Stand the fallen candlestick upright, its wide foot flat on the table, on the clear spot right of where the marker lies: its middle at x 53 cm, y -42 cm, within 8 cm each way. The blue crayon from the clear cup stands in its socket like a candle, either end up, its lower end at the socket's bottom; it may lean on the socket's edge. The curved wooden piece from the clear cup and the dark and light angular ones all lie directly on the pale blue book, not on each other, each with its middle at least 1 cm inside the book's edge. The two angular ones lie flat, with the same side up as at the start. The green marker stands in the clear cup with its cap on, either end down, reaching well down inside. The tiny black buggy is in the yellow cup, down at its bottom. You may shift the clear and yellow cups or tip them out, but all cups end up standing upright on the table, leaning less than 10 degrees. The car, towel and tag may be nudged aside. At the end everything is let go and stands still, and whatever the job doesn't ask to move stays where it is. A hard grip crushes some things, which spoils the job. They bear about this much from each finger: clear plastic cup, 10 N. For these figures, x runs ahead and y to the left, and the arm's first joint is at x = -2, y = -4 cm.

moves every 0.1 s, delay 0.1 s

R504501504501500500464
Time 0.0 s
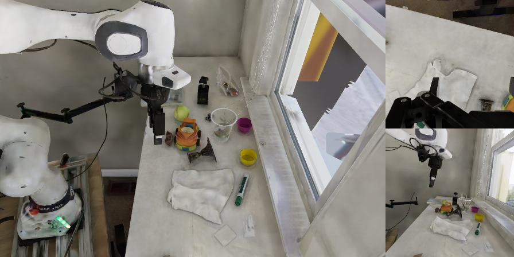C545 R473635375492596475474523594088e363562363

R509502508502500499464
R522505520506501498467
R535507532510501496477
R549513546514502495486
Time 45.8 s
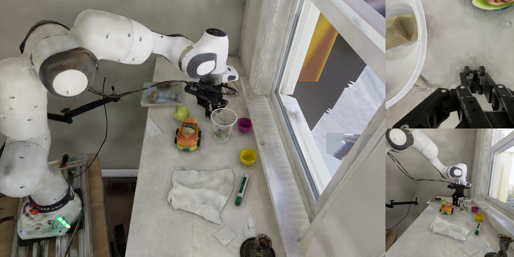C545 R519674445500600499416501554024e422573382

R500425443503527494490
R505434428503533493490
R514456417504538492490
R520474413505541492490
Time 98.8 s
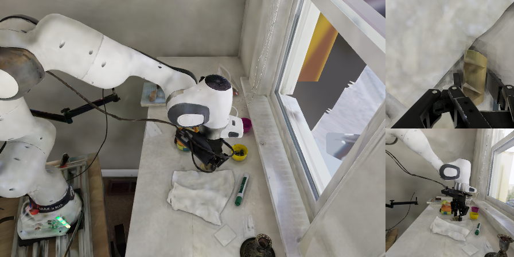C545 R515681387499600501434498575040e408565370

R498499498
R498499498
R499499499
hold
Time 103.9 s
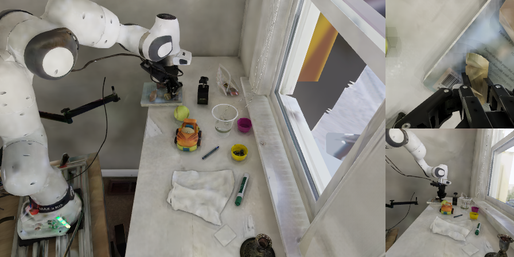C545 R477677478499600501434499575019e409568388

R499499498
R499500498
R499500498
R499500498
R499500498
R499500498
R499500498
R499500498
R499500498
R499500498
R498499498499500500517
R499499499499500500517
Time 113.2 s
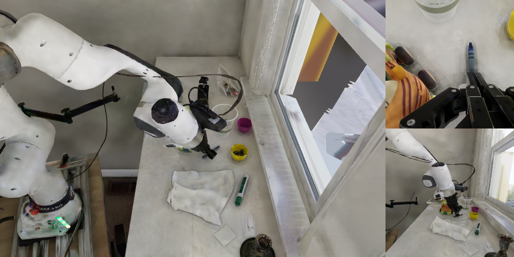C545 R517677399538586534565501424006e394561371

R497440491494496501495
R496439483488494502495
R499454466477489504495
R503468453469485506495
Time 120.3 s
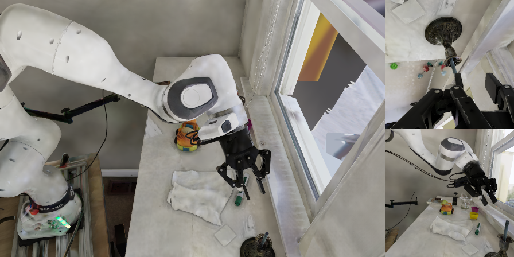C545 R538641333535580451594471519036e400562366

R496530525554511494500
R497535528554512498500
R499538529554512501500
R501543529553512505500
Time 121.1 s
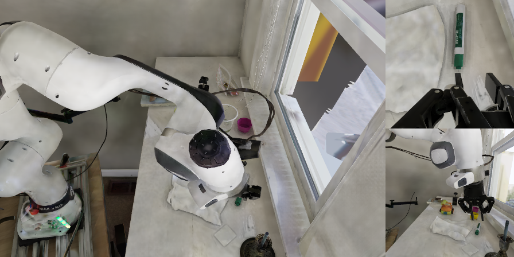C545 R533663345527589536592487463036e408565360

R513519519523501506500
R513508515515499503500
R511500513510498501500
R509495511508498500500
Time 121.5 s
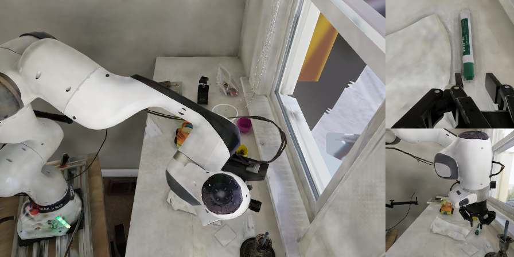C545 R534670347523585547591498459036e415568357

R508494511507497500500
R507494510506497500500
R506496509506497500500
R506498507505498500500
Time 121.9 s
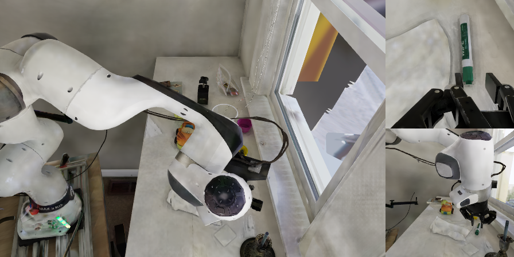C545 R535668349523584550592499460036e416569357

R504500504503499500500
R503501503
R502501502
R500500502
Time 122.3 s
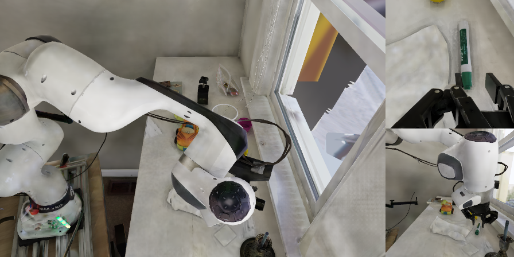C545 R536668350522582553592500461036e417569356

hold
R499499500
R498499500
R498499500
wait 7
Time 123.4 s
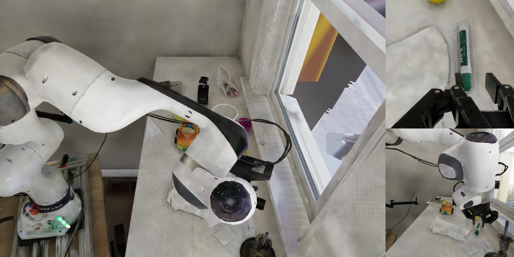C545 R536668350522582553592500461036e417569356

hold
hold
R498501500
hold
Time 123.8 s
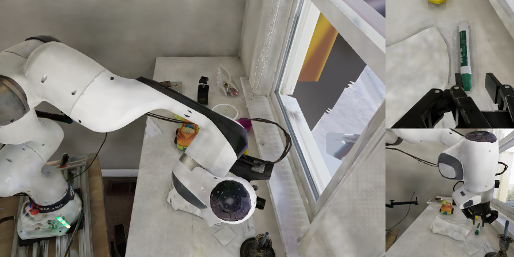C545 R536668350522582553592500461036e417569356

hold
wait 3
R501503501
R502506502
R503507503
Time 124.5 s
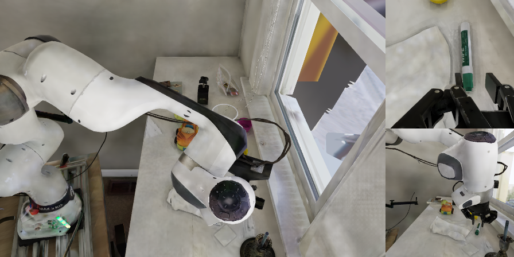C545 R535668350522582553592500461036e417569356

R504508503
R505509504
R506511504
R506509503
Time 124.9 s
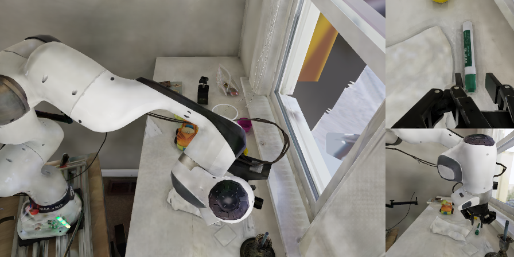C545 R535670351522582553592501461036e417569356

R507510503
R508511504
R509513505
R510514505
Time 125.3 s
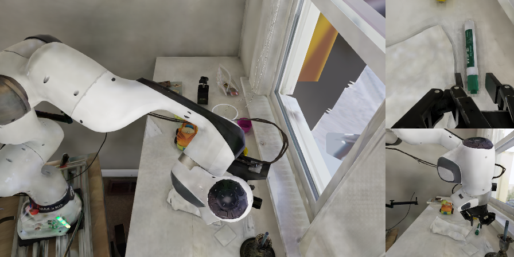C545 R535671352521582552592501461036e417569356

R510515505
R510515505
R510512504
R510512504
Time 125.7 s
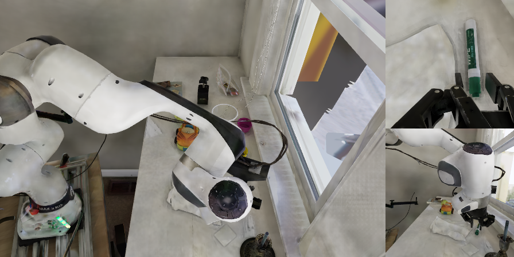C545 R535674353521583552592501461036e418570356

R510512504
R509513505
R509514504
R508515503
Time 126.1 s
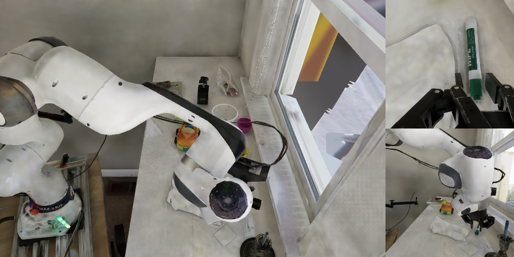C545 R536676354521583552592501460036e419570356

R508513502
R508511501
R508508501
R508506501
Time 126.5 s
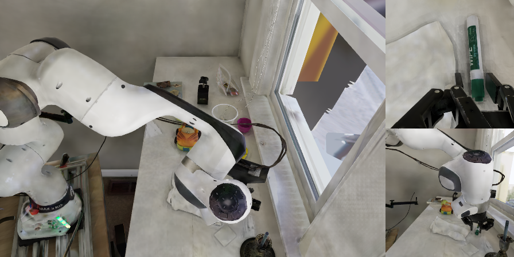C545 R536678354521583552592502460036e420571356

R508506502
R508506502
R507505501
R506504500
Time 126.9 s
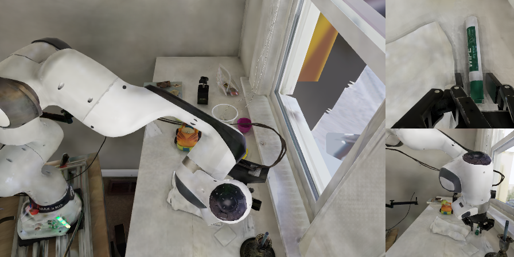C545 R537679355522582552592500461036e421571356

R504502499
R503499498
R503498497
R502498498
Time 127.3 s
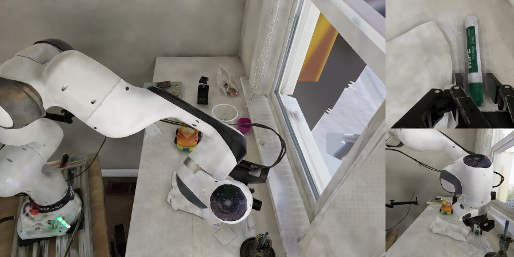C545 R537680355522582552592500461036e421572356

hold
hold
hold
hold
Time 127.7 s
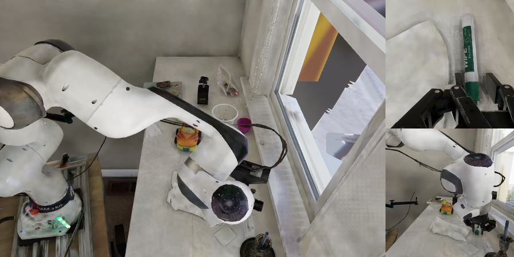C545 R538679355523582552592499461036e422572356

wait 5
R499499501501500501464
R499499500501500501464
R500500500500500500467
R500500500500500500477
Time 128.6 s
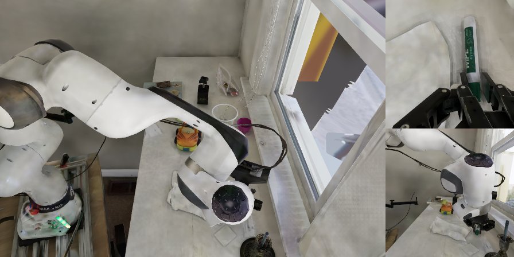C545 R538679355522582553592500461018e422572356

R500500500500500500483
R500500500500500500483
R500494500500500500483
R500488500
R500472501500499499490
R499457501499498499490
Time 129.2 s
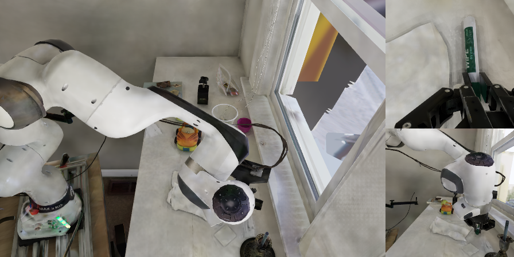C545 R538677355522582553592500462018e421571356

R497450509497492494490
R494448515494486489490
R491450528490475482490
R489452538487466476490
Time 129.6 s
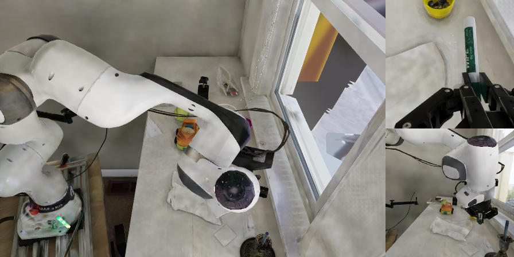C545 R540663359525580554595489472018e416569358

R487452549483457469490
R485452556481451463490
R483454561478446458490
R483455562477445455490
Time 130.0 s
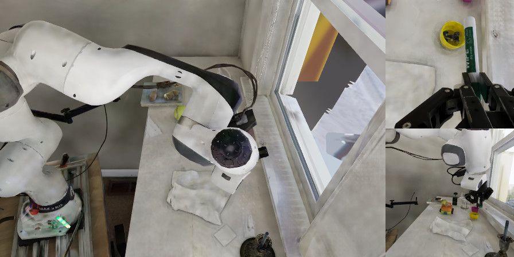C545 R539647375526579556587456521018e408565362

R485458562475445453490
R487461562475445452490
R488465562473446451490
R489468561473446451490
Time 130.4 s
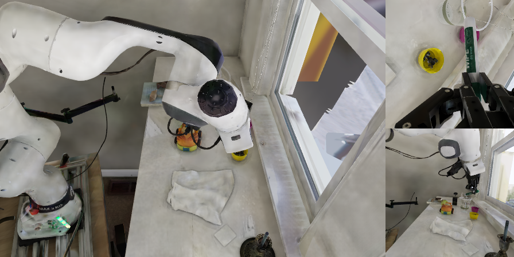C545 R536634395530576557532436569018e399562367

R489472560472447451490
R490475558471448451490
R491481553473453454490
R492487548474457457490
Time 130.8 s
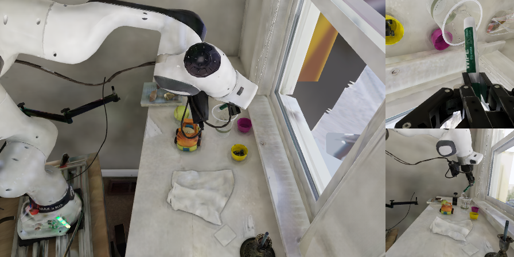C545 R534625415536574558461456581018e394561370

R493493538477464463490
R494497531480470468490
R495505520484478476490
R495511513488485481490
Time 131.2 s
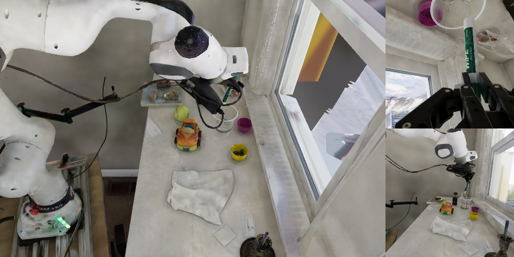C545 R533623427539572558426487566018e392561371

R496517504492492487490
R497521500495496491490
R498516497496499494490
R499511496497500495490
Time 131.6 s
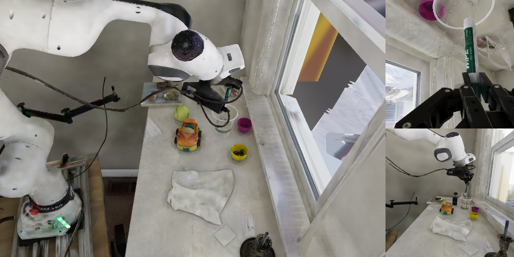C545 R532627429540571558420496560018e391561371

R500505497497501496490
R500502498498501496490
R500502498498501496490
R500502498498501496490
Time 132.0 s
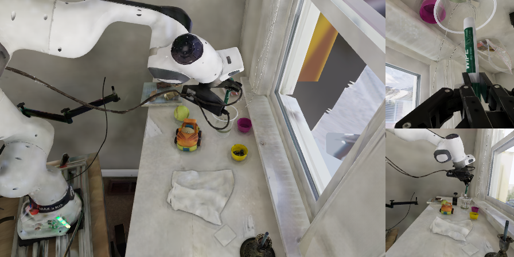C545 R532628428540571558420497560018e392561371

R499502498498500497490
R497501499
R497500499
R497498499
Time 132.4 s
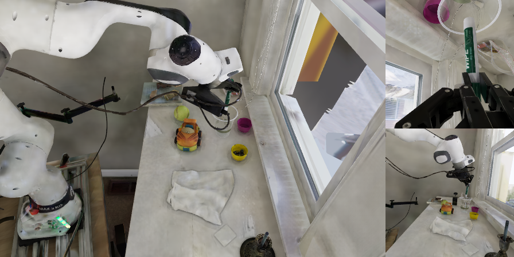C545 R532629428542571557420500560018e391561372

R498498499
R498498499
hold
hold
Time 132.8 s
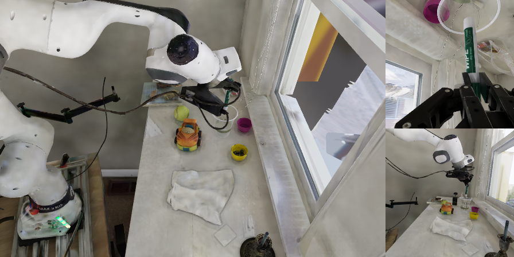C545 R532628428543571556420500560018e390561372

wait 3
R501507500
R500513499
R500530499
R501545498
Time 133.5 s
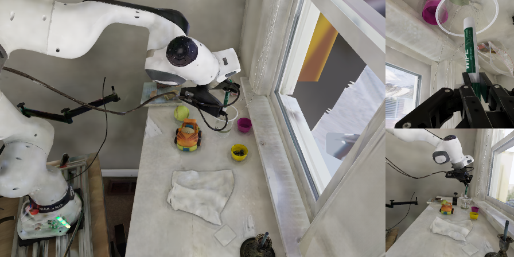C545 R531631428542571557420499560018e391561372

R502556498
R503561500
R504553501
R504544502
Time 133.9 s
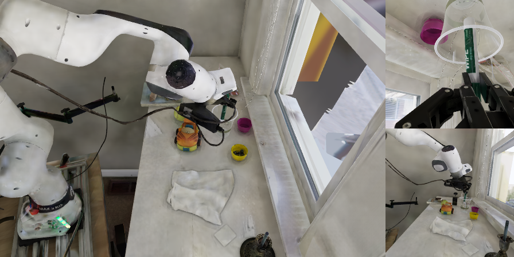C545 R530647427542571557420499560018e395562372

R505532502
R505524503
R505515503
R505508503
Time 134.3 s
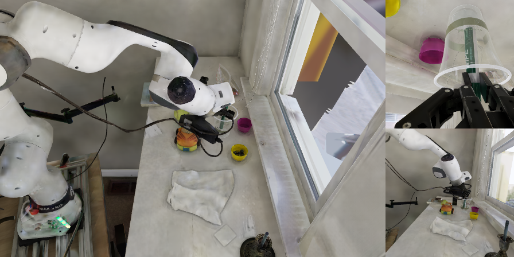C545 R530656426542571557420499560018e399562373

R505503503
R505501503
R505501503
R505501503
R505501503
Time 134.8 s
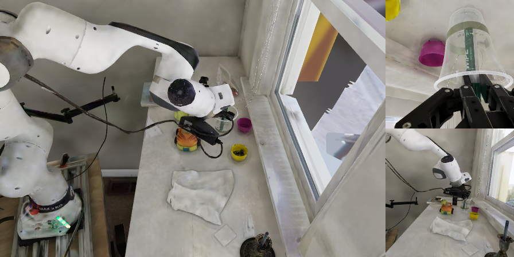C545 R530656427542571557420500560018e400563373

R505501502
R505500501
R504499500
R504499500
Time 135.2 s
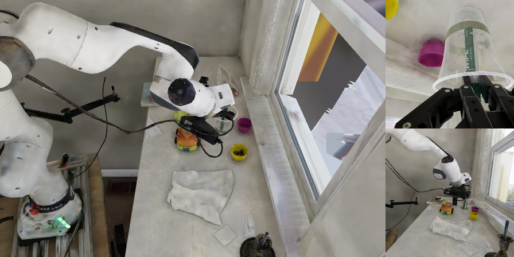C545 R531657427542571556420500560018e400563373

R502499500
hold
hold
R499500500500500500520
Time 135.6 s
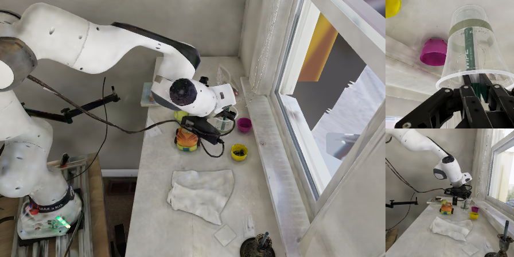C545 R531657427543571556420500560018e401563373

R499500500500500500520
R499500500500500500520
R499500500500500500512
R497495498
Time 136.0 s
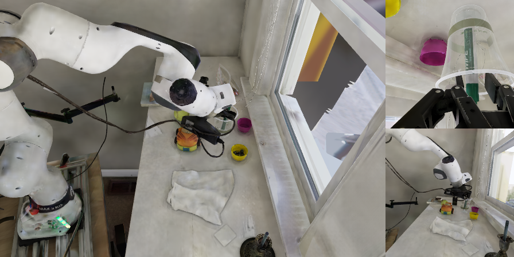C545 R531657427543571556420500560038e401563373

R496491496
R491478490
R485465485
R477454482
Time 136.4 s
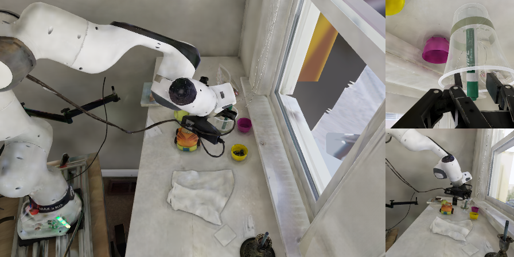C545 R532654426544570556421501561038e399563373

R469447480
R461449481
R456454481499500504500
R459468484499501504500
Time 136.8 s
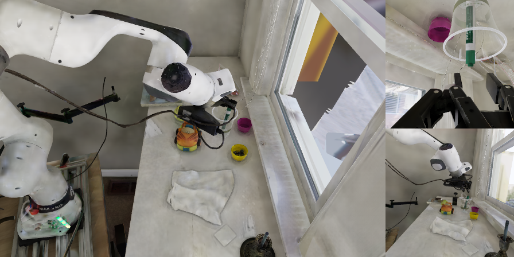C545 R528636422545568558420502560038e388561371

R464480486499501504500
R472493489498501505500
R478502491498500505500
R483507492498500505500
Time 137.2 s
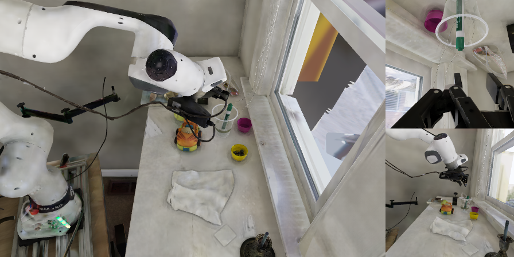C545 R523629420546568558420502560038e380560369

R486508493498501505500
R487508493498501505500
R488506493498501504500
R489504495498500503500
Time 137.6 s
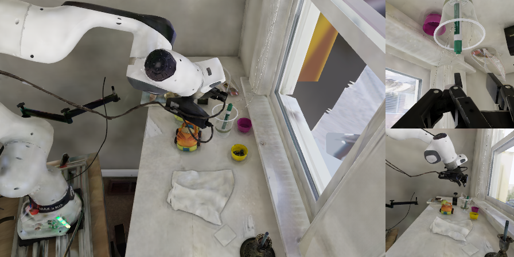C545 R521631419544569557420501560038e379560369

R491502497
R494500500
R498500501
hold
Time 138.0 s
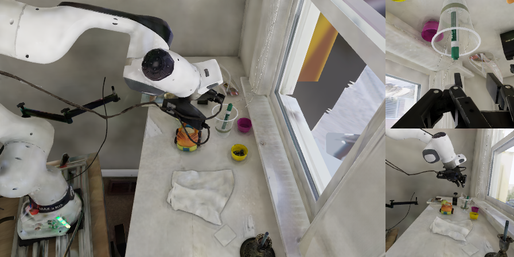C545 R519631418543571556420500560038e377560369

hold
R502501500
R502500500
R502500500
R502500500
R502500500
R502500500
R502500500
R502500500
R502500500
R502500500
R502500500
R502500500
R502500500
R502499500
R502499500
R502499500
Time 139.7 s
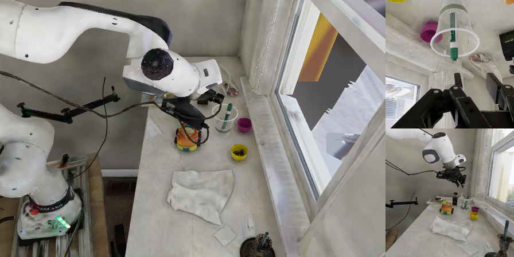C545 R519631418543571556420500560038e377560369

R502499500
hold
hold
hold
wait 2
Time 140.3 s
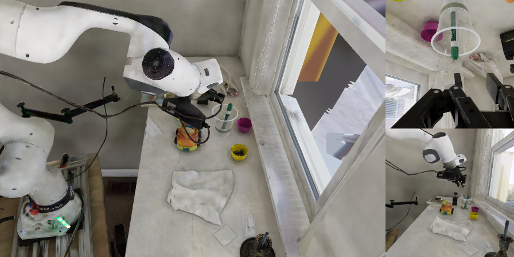C545 R519631418543571556420500560038e377560370

hold
hold
hold
hold
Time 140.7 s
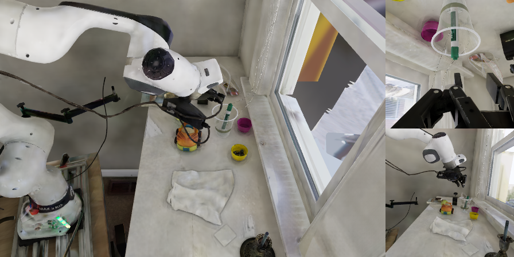C545 R519631418543571556420500560038e377560369

hold
hold
hold
hold
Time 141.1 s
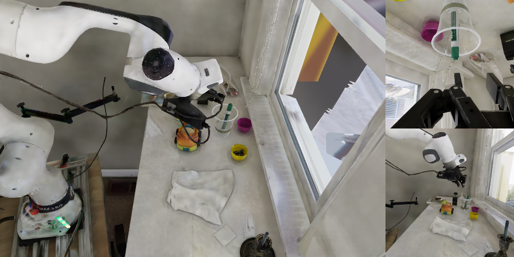C545 R519631418543571556420500560038e377560369

done
